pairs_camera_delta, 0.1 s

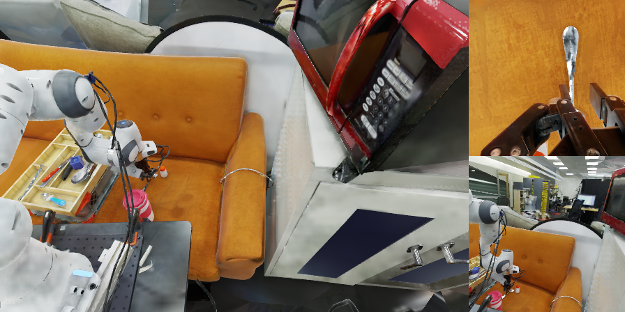R -425 109 1177, -2 67 74, -95 -24 19, 27. Camera 1092, 0 -61 -80

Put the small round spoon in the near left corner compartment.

position x=+0 y=+3 z=+4 rotation rx=+0.0 ry=-0.2 rz=-0.3 grip=-1
